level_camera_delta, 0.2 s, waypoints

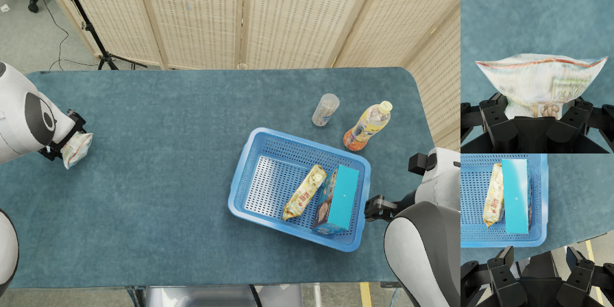R 330 587 91, 0 100 0, 94 0 -33, 68. L -442 778 340, 1 100 0, -50 0 -87, 74. Camera 860, 2 93 38, 100 -2 0

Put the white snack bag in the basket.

R500500500500500500501 L530480496500488500501
